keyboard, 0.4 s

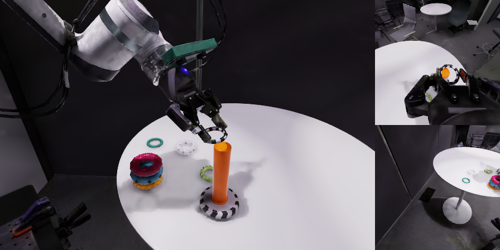R 55 252 423, 59 64 -49, -65 1 -76, 60. Camera 481, -1 48 88, 100 2 0

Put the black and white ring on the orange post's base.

> d8 f1 s4 x40
